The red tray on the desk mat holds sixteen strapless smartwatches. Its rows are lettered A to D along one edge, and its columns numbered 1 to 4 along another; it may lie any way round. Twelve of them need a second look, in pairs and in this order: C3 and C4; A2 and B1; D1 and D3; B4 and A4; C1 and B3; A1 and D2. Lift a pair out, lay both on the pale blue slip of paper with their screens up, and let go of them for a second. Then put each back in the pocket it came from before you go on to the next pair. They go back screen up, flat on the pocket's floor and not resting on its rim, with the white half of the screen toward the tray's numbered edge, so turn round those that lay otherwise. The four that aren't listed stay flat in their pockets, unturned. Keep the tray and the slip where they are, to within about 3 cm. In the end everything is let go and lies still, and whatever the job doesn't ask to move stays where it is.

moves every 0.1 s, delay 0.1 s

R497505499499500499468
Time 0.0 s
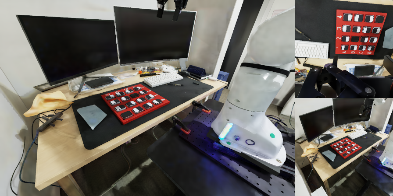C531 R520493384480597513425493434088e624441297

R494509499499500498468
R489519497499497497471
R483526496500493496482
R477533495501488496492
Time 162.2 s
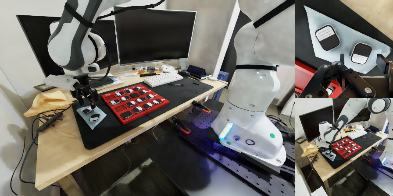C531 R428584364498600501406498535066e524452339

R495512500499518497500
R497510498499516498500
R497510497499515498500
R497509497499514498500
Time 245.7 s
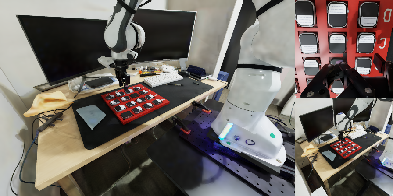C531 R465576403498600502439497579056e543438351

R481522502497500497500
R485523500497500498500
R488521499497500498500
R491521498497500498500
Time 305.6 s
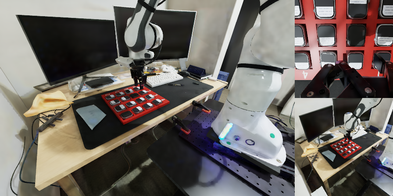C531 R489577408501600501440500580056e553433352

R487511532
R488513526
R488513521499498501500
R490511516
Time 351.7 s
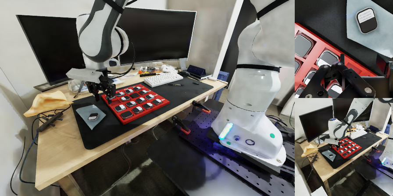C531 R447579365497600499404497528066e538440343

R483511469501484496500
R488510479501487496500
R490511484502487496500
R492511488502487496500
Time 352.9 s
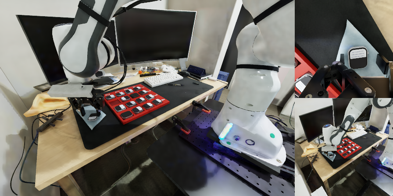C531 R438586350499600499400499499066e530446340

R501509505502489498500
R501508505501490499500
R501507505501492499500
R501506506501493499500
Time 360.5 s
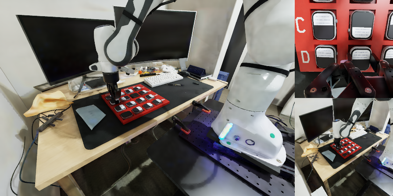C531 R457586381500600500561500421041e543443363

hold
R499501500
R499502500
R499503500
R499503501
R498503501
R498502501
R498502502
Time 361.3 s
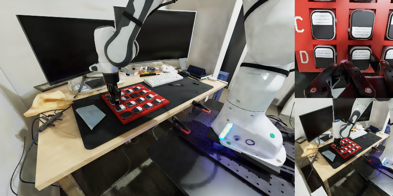C531 R457587381500600500561500421041e542443363

R498502502
R498501502
R499501502
R499501502
R499501502
R499501502
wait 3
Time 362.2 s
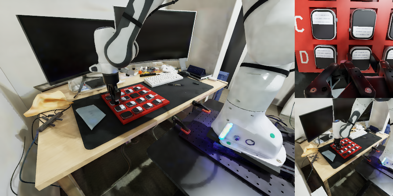C531 R457587381500600500561500421041e542444363

hold
hold
hold
R500500499500500500515
R500500499500500500515
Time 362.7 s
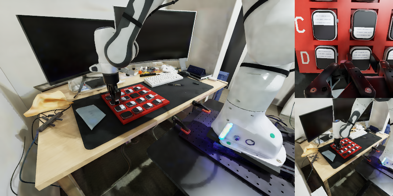C531 R457587382500600500561500421041e542444363

R500500499500500500515
R500500499500500500506
hold
hold
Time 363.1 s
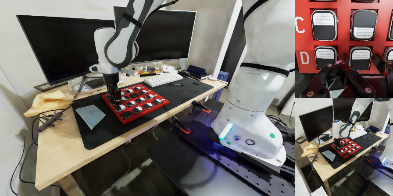C531 R457587382500600500561500421056e542444363

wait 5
R500494500
R500489500
R502477500
R504466500
R508456499
R514450499
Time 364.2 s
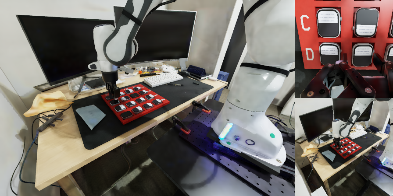C531 R455584382498600501560502420056e543442362

R520448499499499497500
R526448500499498497500
R529450499499498497500
R531451499498497497500
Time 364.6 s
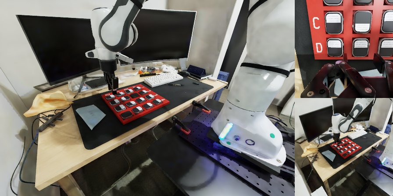C531 R455571384498600502559503419056e550436357

R533452499498497497500
R533453499498497497500
R534453499499497497500
R534454499499497497500
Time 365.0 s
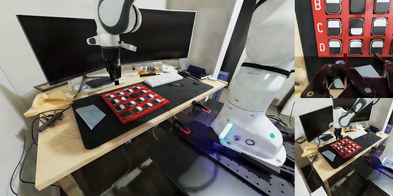C531 R460558385498600501559502419056e558431351

R534455498499497497500
R534455498499497498500
R534456498498497498500
R535456498498497498500
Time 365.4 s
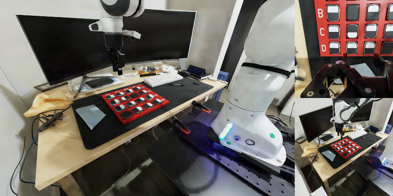C531 R465545386498600502559502419056e565427344

R534461499498497498500
R532465499499497498500
R529472498498498498500
R526477497498498498500
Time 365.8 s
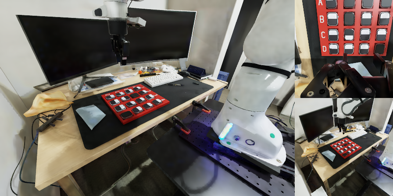C531 R471534387498600502559503420056e572424337

R523483496498498498500
R520486496498497498500
R518489495497497498500
R517491495497497498500
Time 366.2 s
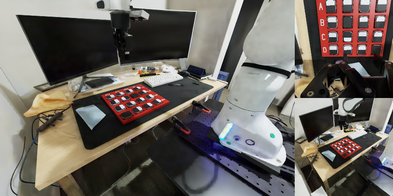C531 R474529388499600503559503419056e575423334

R516492496497497498500
R515493496497497498500
R514494495497497499500
R513495495497497499500
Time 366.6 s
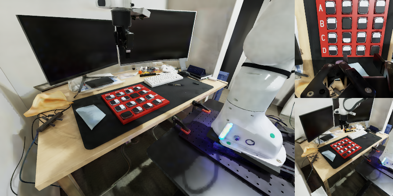C531 R475528388499600502559503420056e576423333

R513496495498498499500
R513496494498498498500
R513497494498498498500
R513497494498498498500
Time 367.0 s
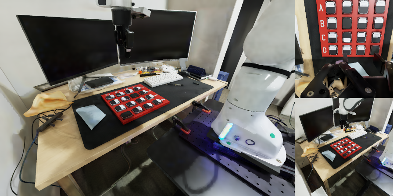C531 R475527388499600502559503420056e577423332

R511498495498498499500
R507498497
R504499498
hold
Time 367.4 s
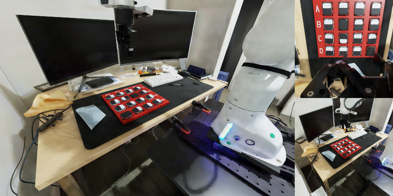C531 R478526387500600500561500420056e578423330

hold
R498501500
R498501500
R498501501
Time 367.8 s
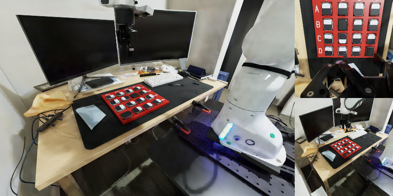C531 R479526386500600500561500421056e579423330

R498501501
R498501501
R498501500
R498501500
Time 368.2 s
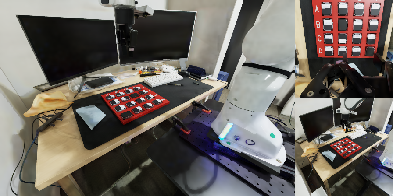C531 R479526386500600500561500421056e579423330

R498501500
R498501500
R498501500
R498501500
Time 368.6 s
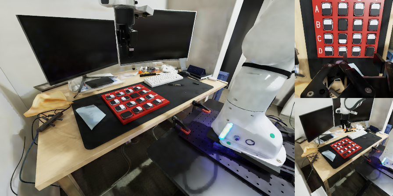C531 R479526386500600500561500421056e579423330

R498500500
R498500500
R498499500
R498499500
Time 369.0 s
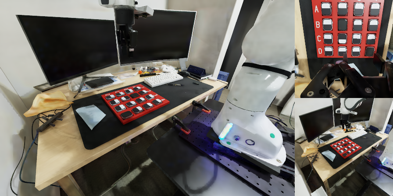C531 R479526386500600500561500421056e579423330

R498499501
R498499500
hold
hold
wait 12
done
